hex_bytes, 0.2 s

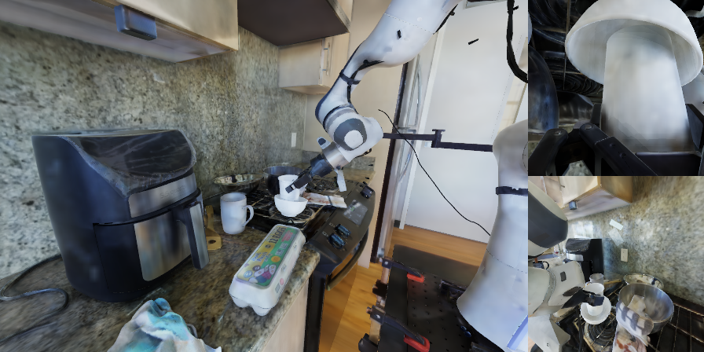R 96 244 746, -73 64 23, -31 0 -95, 77. Camera 385, 0 26 97, 100 -1 0

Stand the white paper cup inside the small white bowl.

8427FD83480080080024B
